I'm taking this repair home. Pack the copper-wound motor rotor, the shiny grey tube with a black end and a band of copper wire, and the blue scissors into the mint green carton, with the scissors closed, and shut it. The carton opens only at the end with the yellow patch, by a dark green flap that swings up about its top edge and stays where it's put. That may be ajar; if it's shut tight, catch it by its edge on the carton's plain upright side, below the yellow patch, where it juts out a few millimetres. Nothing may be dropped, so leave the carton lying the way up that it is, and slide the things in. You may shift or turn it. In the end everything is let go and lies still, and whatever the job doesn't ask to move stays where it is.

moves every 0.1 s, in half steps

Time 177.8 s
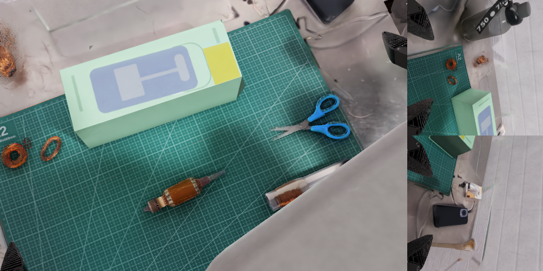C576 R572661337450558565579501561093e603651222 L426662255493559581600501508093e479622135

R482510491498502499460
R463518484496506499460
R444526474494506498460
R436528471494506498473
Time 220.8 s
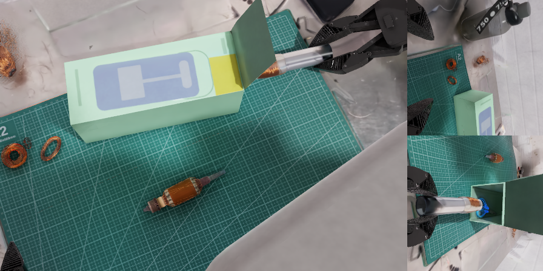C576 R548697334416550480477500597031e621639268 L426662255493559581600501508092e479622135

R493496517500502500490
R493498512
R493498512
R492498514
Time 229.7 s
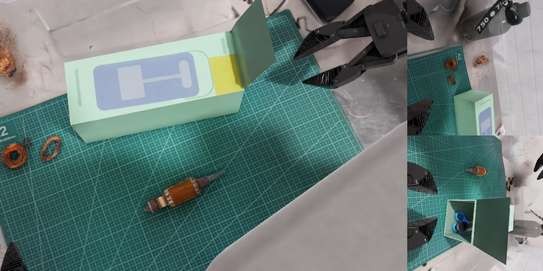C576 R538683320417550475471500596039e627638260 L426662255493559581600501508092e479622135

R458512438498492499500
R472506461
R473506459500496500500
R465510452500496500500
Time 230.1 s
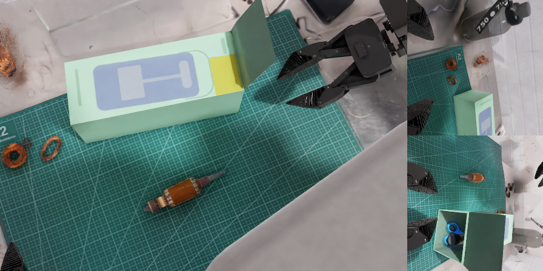C576 R531685311418550472467500595039e627639256 L426662255493559581600501508092e479622135

R456512436497492501500
R472508457
R469506458500494500500
R464508449
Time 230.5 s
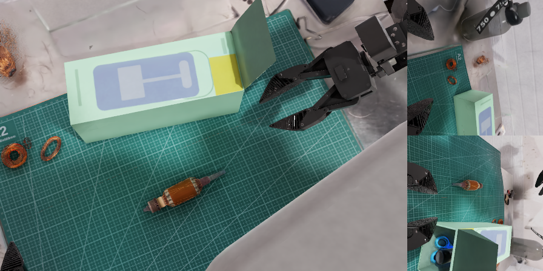C576 R524687302419550469464500593039e626641253 L426662255493559581600501508092e479622135

R455510435499492502500e485518473
R471508454498494499500e486514482
R469506458498496499500
R469506458500496500500
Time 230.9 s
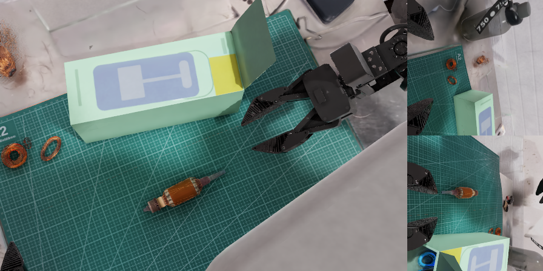C576 R517688293421550466461500592039e624643250 L426662255493559581600501508092e479622135

R468508451499494502500
R474506462
R481504471500496500500
R485504477
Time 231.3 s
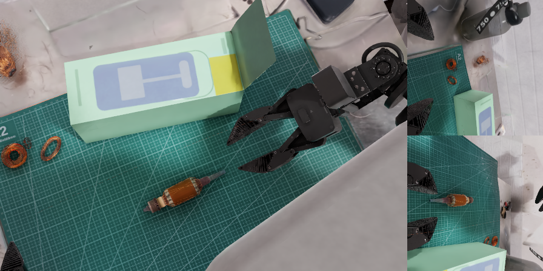C576 R512689286421550464458500591039e622644248 L426662255493559581600501508092e479622135

R486504482
R488502482
R491502484498498499500
R494502487
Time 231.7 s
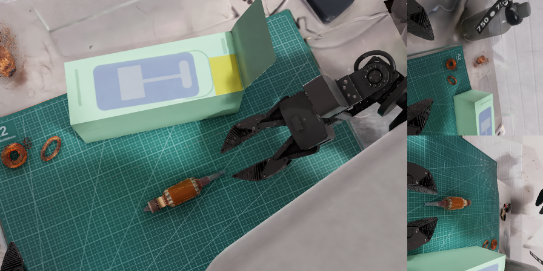C576 R510690283422550463458500591039e622645247 L426662255493559581600501508092e479622135

R494502489
R494502489500498500500
R492502488
R494502493
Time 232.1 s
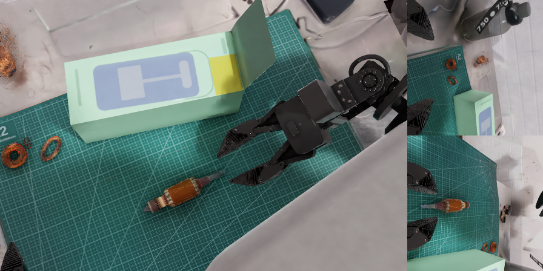C576 R509690281422550462457500590039e621645247 L426662255493559581600501508092e479622135

R497500497
hold
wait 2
R493516497500498500500
R483530493
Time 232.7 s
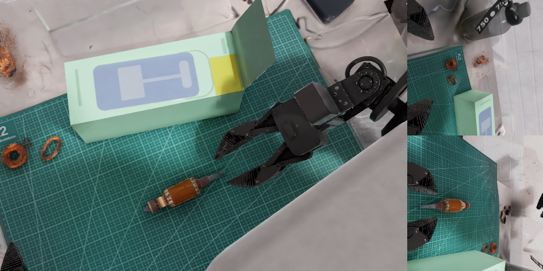C576 R507692281422550462456500590039e620646247 L426662255493559581600501508092e479622135

R480534492
R481526493
R485520494500498500500
R489516496
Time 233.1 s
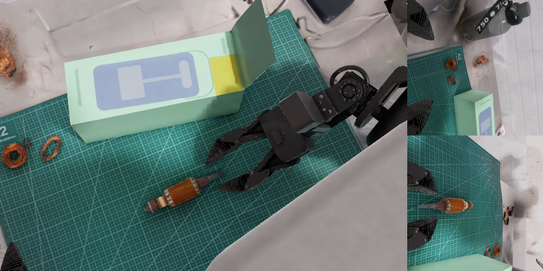C576 R504697279423550461455500590039e617648247 L426662255493559581600501508092e479622135

R491514496
R491510494
R491508494
R493508497
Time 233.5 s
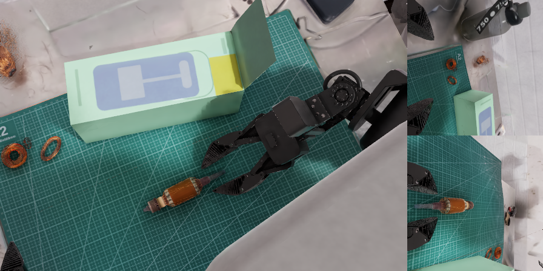C576 R502699278423550461455500589039e615648247 L426662255493559581600501508092e479622135

R493510497
R494508498
R497504497
hold
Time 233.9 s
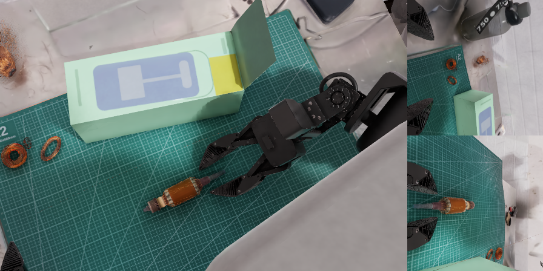C576 R501700278423550461455501589039e614649247 L426662255493559581600501508092e479622135

hold
hold
R500500500499500502461
R500500500500500500461
R500502500500500500471
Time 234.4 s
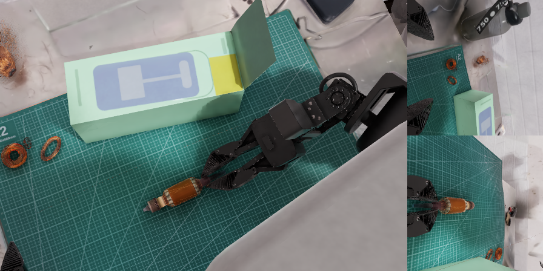C576 R501700278423550461455500589013e614649247 L426662255493559581600501508092e479622135

R500500500500500500488
R500500500500500500488
R500500500500500500488
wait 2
R503474503
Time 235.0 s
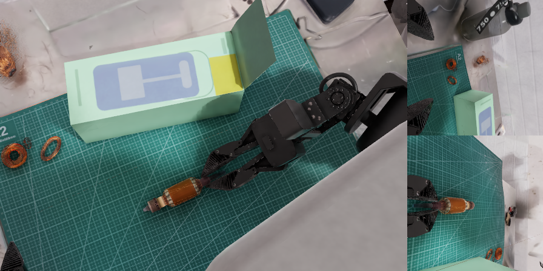C576 R502700278423550461455501590013e615649247 L426662255493559581600501508092e479622135

R504450506
R505418508
R506406511
R516424515
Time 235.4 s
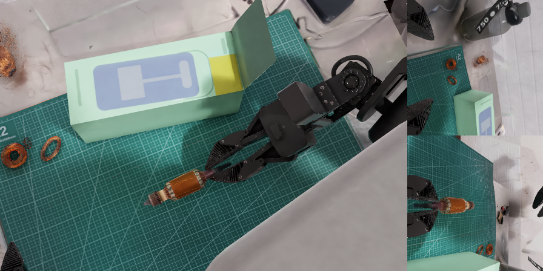C576 R503686280423550461456501590013e618647248 L426662255493559581600501508092e479622135

R524446520
R543472534502504501490
R555484541
R544494530500504500490
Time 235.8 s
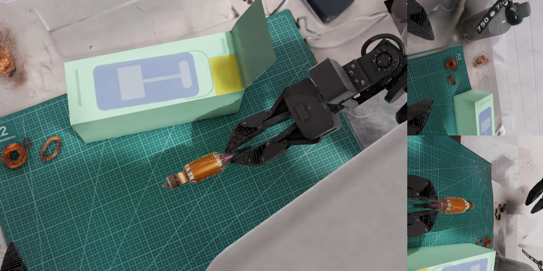C576 R512681286422550463457500590013e622644249 L426662255493559581600501508092e479622135

R543496532
R551496535499504502490
R563498548502506501490e520488493
R542498529
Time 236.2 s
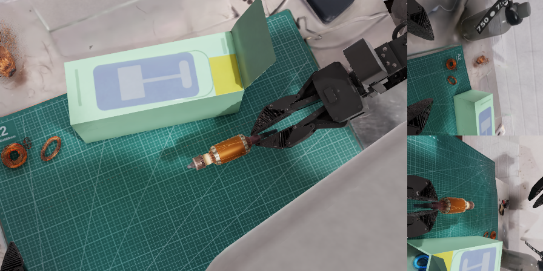C576 R521682293421550465460501592013e626642248 L426662255493559581600501508092e479622135

R541496531500504500490
R551494535499504502490
R564498546502506501490
R542498529
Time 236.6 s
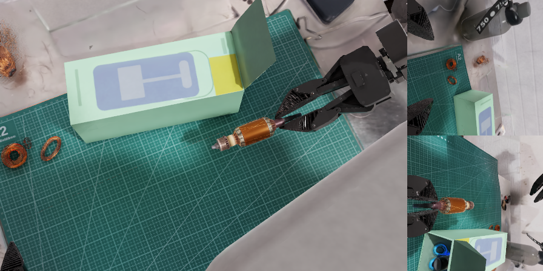C576 R531682300420550468463501593013e629640248 L426662255493559581600501508092e479622135

R541498531500504500490
R549498539499504502490
R559502551502508501490
R538498534
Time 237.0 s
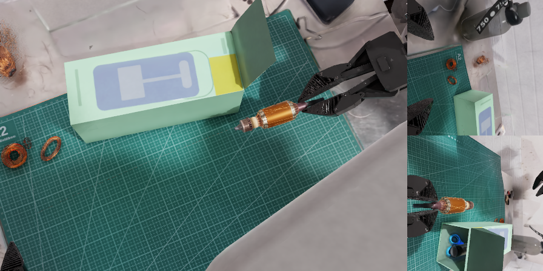C576 R540682307419550471467501594013e630638249 L426662255493559581600501508092e479622135

R531506536502504501490
R533516547500506500490
R532516551500508500490
R517520550501508503490
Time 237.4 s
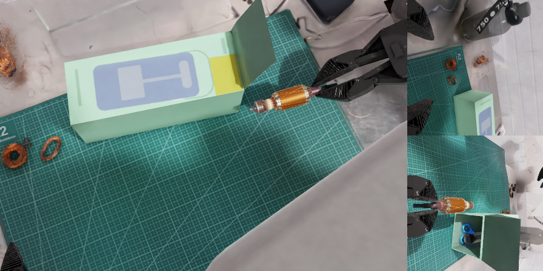C576 R547686315418551474471501596013e629639253 L426662255493559581600501508092e479622135

R507524548501508503490
R501526541502506501490
R500518534502504501490
R498508523
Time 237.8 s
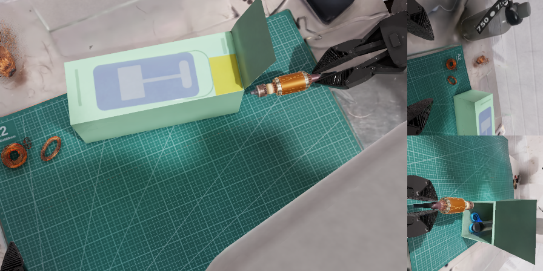C576 R548692322417551478475501597013e626640257 L426662255493559581600501508092e479622135

R495508517501502503490
R493508517
R494510515502502501490e495498513
R492504514e498498510
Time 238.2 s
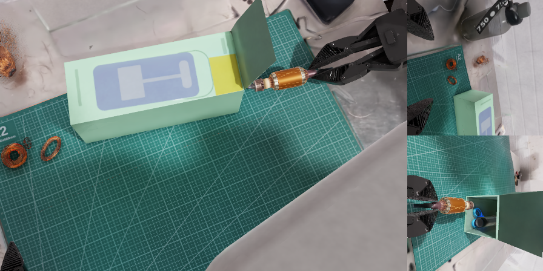C576 R547694325416551479476501597013e624641259 L426662255493559581600501508092e479622135

R496504511500502500490
R496502511
R496504511
R496504511501502503490
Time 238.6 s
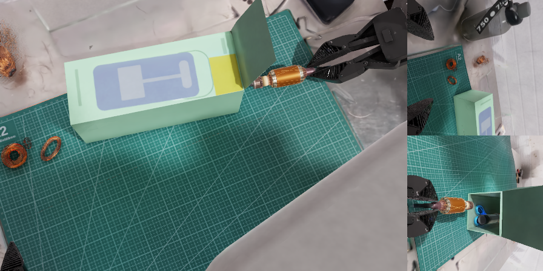C576 R547696327416551480478501597013e623641260 L426662255493559581600501508092e479622135

R494500509
R496496505
R497494503
R497494503
R497494503
R499494504
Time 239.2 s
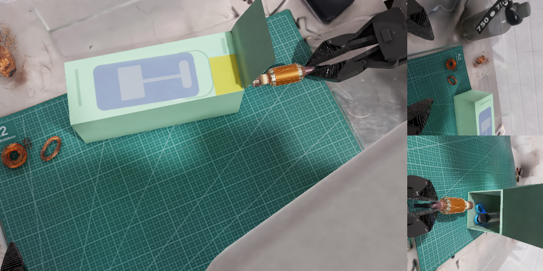C576 R546696327416550481478501598013e622641260 L426662255493559581600501508092e479622135

R499496502
hold
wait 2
R474500496
R448500490
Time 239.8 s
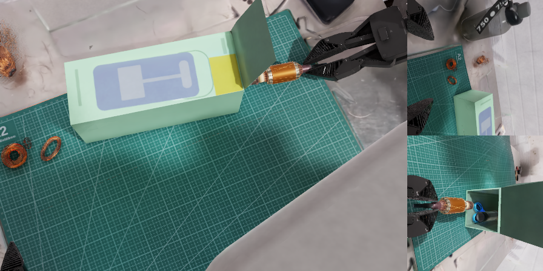C576 R543696327415550481479500598013e621642260 L426662255493559581600501508092e479622135

R429500483500496500490
R427502482
R437500486
R435500485499498502490
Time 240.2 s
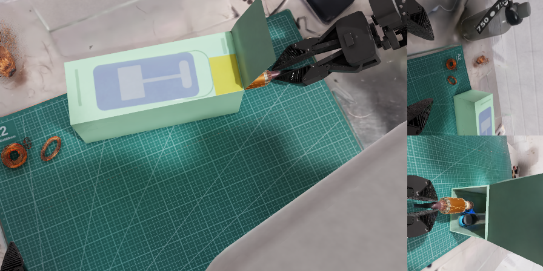C576 R531696325416550480477500597013e618644260 L426662255493559581600501508092e479622135

R430502486
R435500485
R435500485500496500490
R436502488
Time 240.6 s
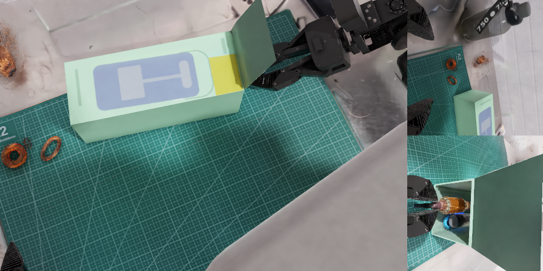C576 R517696322416549479476501597013e611647261 L426662255493559581600501508092e479622135

R445502487
R457504490500496500490
R462506492
R465506495
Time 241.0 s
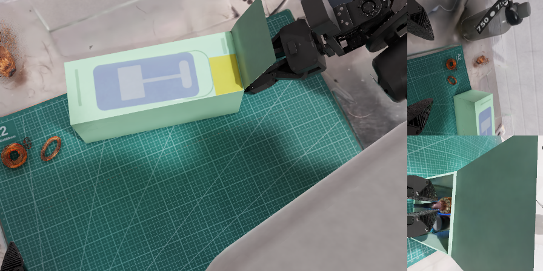C576 R508696321416549478475500597013e606648262 L426662255493559581600501508092e479622135

R474506494
R480506496
R484506496
R486504497500498500490
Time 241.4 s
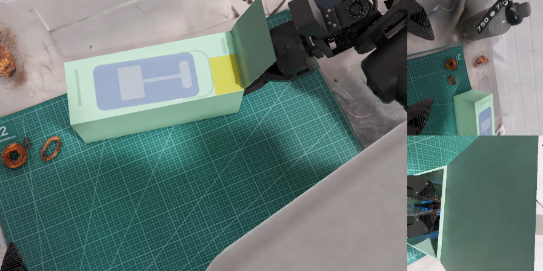C576 R504697320416549477474500597013e604649263 L426662255493559581600501508092e479622135

R486506497
R486504497
R486504497
R488504497
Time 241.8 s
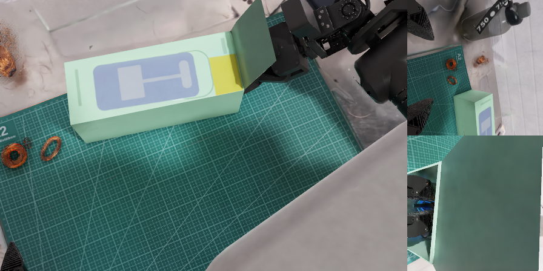C576 R502697320416549477474500596013e603649264 L426662255493559581600501508092e479622135

R493504497
R498504499
hold
hold
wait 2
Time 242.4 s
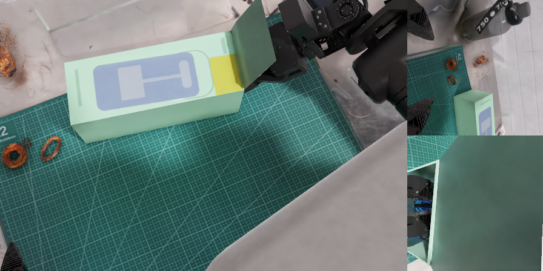C576 R501698320416549477474500596013e602649264 L426662255493559581600501508092e479622135

R499502497500498500514
R499502497500498500509
R501502498500500500507
R503504499
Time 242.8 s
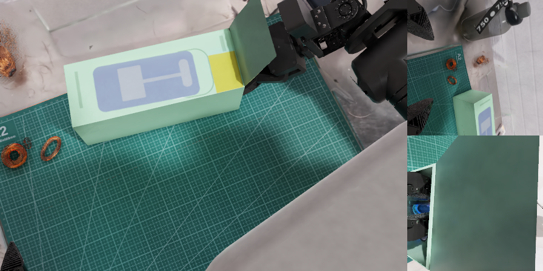C576 R501697320416548477473500596020e602649264 L426662255493559581600501508092e479622135

R503504499
hold
hold
R521502506
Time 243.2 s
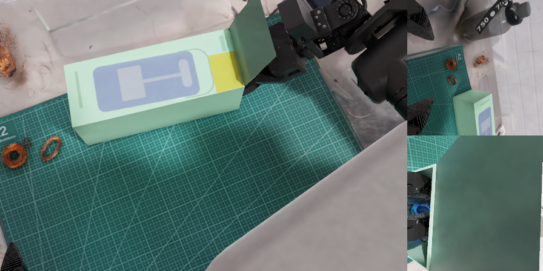C576 R501697320416548477473500596020e602649264 L426662255493559581600501508092e479622135

R541500512
R562500518
R568498518
R570488519500502496500
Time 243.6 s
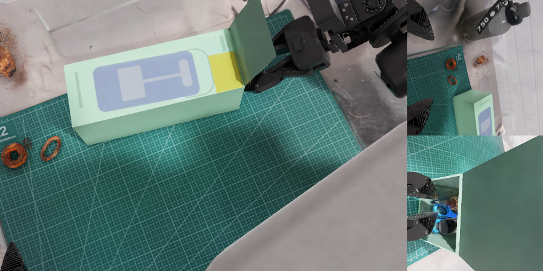C576 R513697323416549477474500596020e607647264 L426662255493559581600501508092e479622135

R564476518501502492500
R536478512
R532464511503502493500
R541448512503506488500
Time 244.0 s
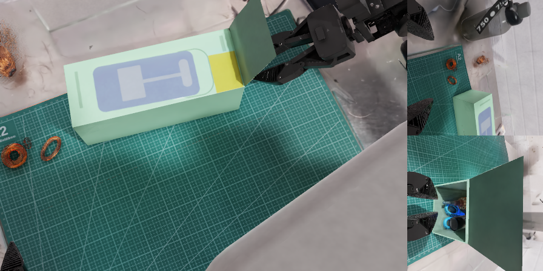C576 R521691325419554479476502597020e614645264 L426662255493559581600501508092e479622135

R543438517506506490500
R534450511506504491500
R518476503
R506490500
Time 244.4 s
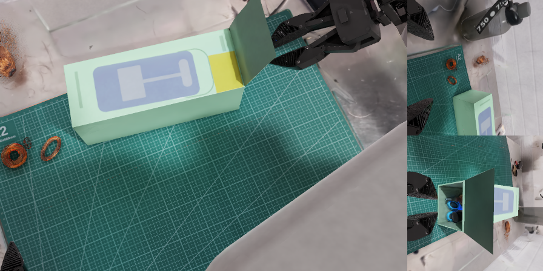C576 R527683328421559483479500598020e619642264 L426662255493559581600501508092e479622135

hold
hold
hold
R502476501500498494500
R506454502502498490500
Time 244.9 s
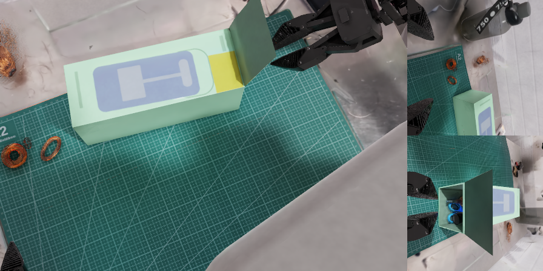C576 R528681327423561482479501598020e620640265 L426662255493559581600501508092e479622135

R505416510508496484500
R509400510508494480500
R506386513511494478500
R506392513509494478500
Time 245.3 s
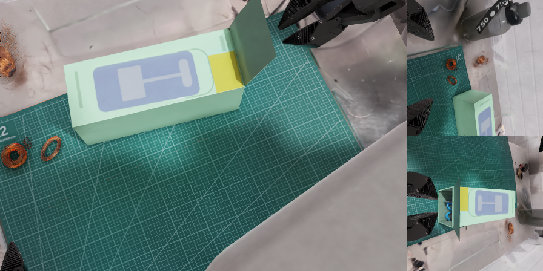C576 R530662329433572482476502597020e622633275 L426662255493559581600501508092e479622135

R499410508509494482500
R491428507508496486500
R473456498504498489500e490454554
R458470497506498491500e484460552
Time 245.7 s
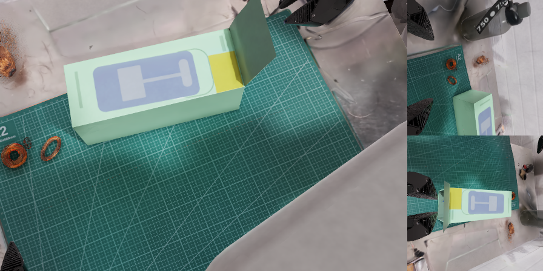C576 R527650329440579484475501597020e620625287 L426662255493559581600501508092e479622135

R445486487506496491500
R431494484505498493500
R449498487
R467506491
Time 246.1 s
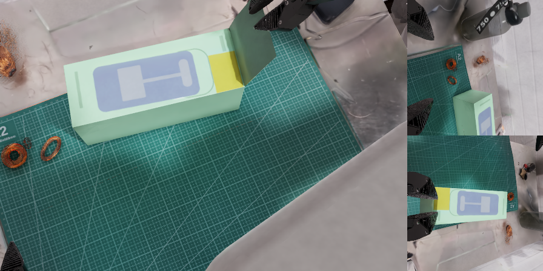C576 R517649327444581485474500597020e614622293 L426662255493559581600501508092e479622135

R474514496501500498500
R484532496e497500501
R502544501e513504488
R532548506
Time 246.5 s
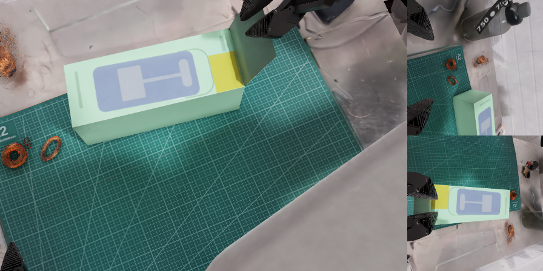C576 R515655326444582485474500596020e615623292 L426662255493559581600501508092e479622135

R545544507
R556542516499502504500
R559544514497502507500
R557544514498502506500
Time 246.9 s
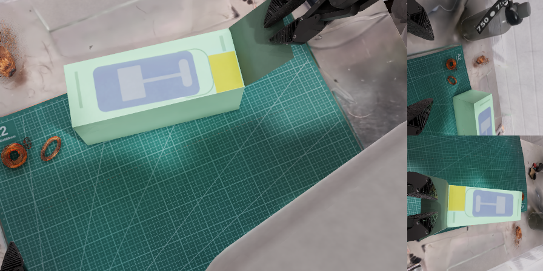C576 R524662328442580484473500596020e622625285 L426662255493559581600501508092e479622135

R546552509497502507500
R538560508496502509500
R531552503495502507500
R516554502496502509500
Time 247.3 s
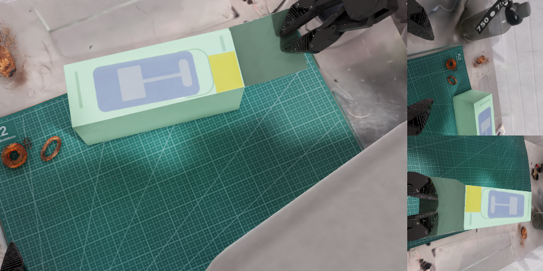C576 R532673330437575483473500596020e628628277 L426662255493559581600501508092e479622135

R506564500497502512500
R504562495494502509500
R490558494494500510500e479534477
R472560494497500514500e469540479
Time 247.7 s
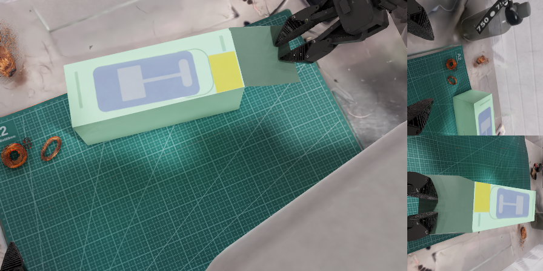C576 R531685329431570481473499596020e626632272 L426662255493559581600501508092e479622135

R475558488494502510500
R468546488494502509500
R461538491498500510500
R459534488499498508500
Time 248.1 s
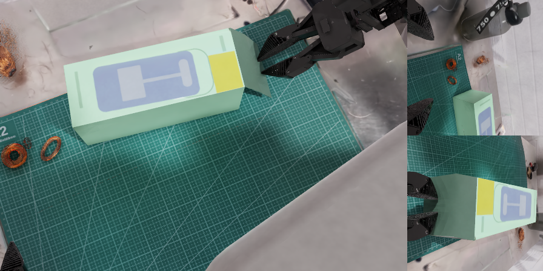C576 R524694327426564480474500597020e620638270 L426662255493559581600501508092e479622135

R479520494
R478508496499500504500
R475506497
R472506494
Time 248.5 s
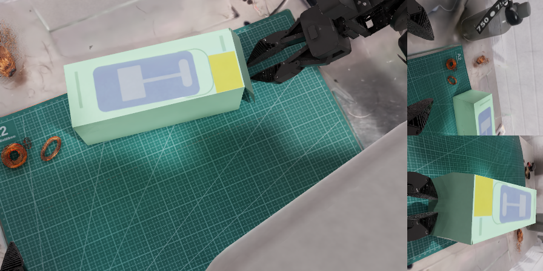C576 R520696326425563479474501596020e617640270 L426662255493559581600501508092e479622135

R478504496501500503500
R484504498
R486502499
R486500499
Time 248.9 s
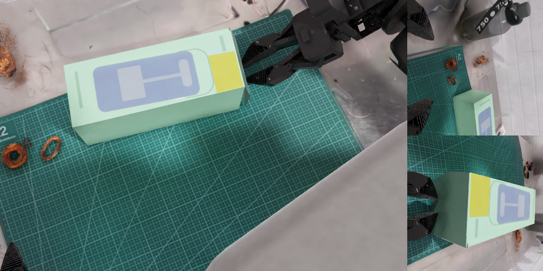C576 R517697325424562479474500597020e616641270 L426662255493559581600501508092e479622135

R484498498
R484498498
R484498498
R490500498
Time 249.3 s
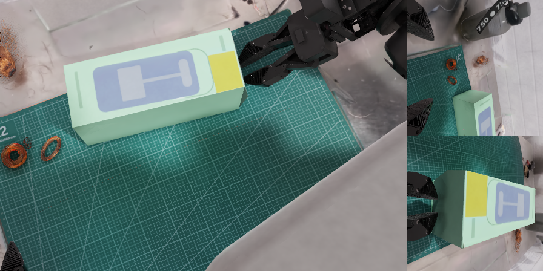C576 R515697325425562479474501597020e615641270 L426662255493559581600501508092e479622135

R492498499
R493498497
R493498497
R493498497
R493498497
R494498498
R496498499
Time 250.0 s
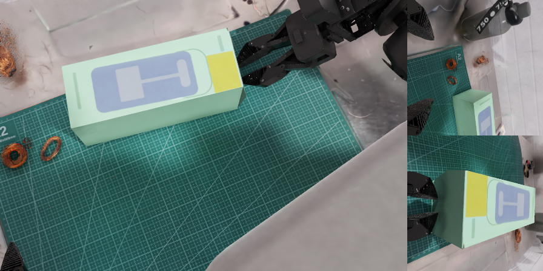C576 R515697325424562480474500597020e615641270 L426662255493559581600501508092e479622135

hold
hold
hold
R517490505499500502540
R535484509499500502540
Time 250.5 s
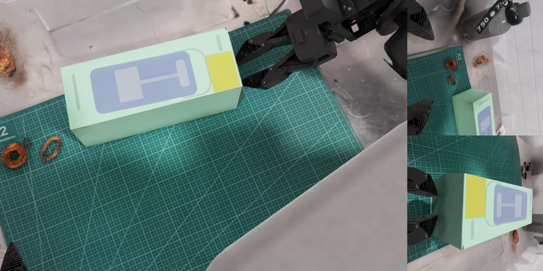C576 R515695325424561479473500596038e616641270 L426662255493559581600501508092e479622135

R557468518501502498540
R569456521501502498540
R570444523501502498534
R570442523499502497524
